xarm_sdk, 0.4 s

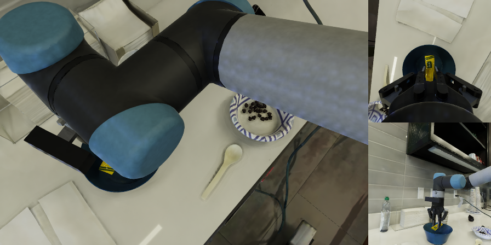R 614 234 93, -1 3 -100, 92 40 0, 25. Camera 391 230 548, 35 -28 -89, -64 -77 -2
arm.set_servo_cartesian([614.3, 233.6, 92.9, 179.9, -2.0, 113.8])
arm.set_gripper_position(246)

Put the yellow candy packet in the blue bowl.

arm.set_servo_cartesian([614.3, 234.6, 64.6, 180.1, -2.2, 113.9])
arm.set_gripper_position(242)
